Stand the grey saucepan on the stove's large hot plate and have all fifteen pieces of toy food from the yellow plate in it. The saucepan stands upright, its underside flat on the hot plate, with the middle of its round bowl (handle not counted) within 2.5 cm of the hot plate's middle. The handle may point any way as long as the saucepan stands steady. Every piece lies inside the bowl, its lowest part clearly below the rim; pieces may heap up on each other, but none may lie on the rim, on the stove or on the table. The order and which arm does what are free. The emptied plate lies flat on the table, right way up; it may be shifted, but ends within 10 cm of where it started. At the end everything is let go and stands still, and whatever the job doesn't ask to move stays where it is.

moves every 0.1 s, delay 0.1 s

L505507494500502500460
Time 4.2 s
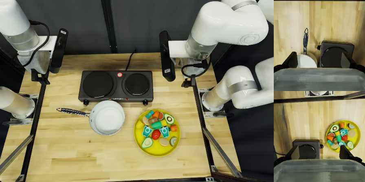C566 R550642327501600501501501400089 L414646329494599489492511599089

L509515488501503500460
L516529477504513500465
L522538469506524498485
L523545464506530498495
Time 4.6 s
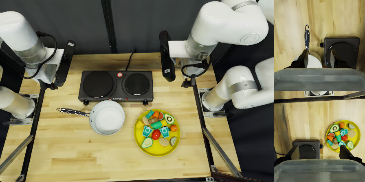C566 R550642327501600501501501400089 L422656320496600496513505599045

L525547463507532498500
L525549462507532497500
L525549462507532496500
L523547465506529496500
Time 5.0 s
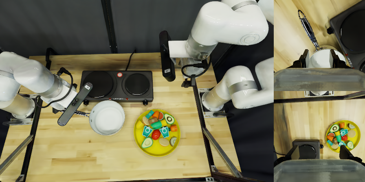C566 R550642327501600501501501400089 L434673306503600506554493584044

L521545467504527496500
L514534476502516498500
L508524484501505501500
L505511492
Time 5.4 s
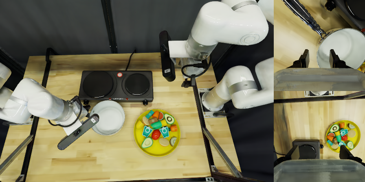C566 R550642327501600501501501400089 L442689294511599509576486563044

L501503499
hold
hold
L506505493
L511511487
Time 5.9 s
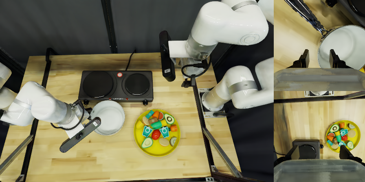C566 R550642327501600501501501400089 L444691292511599509577486562044

L511523487
L511531489
L505527496
L501519501
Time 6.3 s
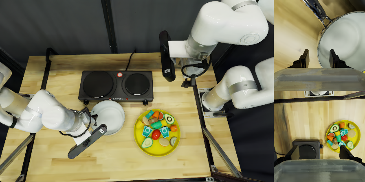C566 R550642327501600501501501400089 L448700287512599509577485562044

L501514502
L500514501
L501514501
L501514502
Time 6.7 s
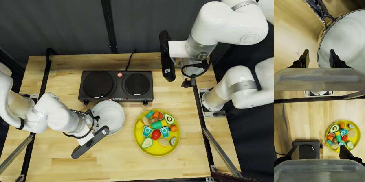C566 R550642327501600501501501400089 L449706288512599509577485562044

L500508502500500500460
L499503501500500500460
L499501500500500500468
L500501500500500500488
